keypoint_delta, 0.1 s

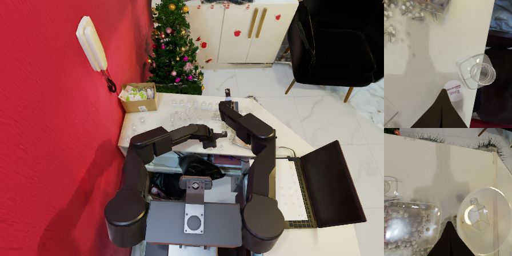R 234 1139 744, 30 86 42, 95 -30 -8, 0. L 129 1186 552, 41 91 5, 7 3 -100, 0. Camera 1211, 1 88 48, 100 -1 0

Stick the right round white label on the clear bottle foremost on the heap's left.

R498500500499500500499500500 L502510493499501495499502495
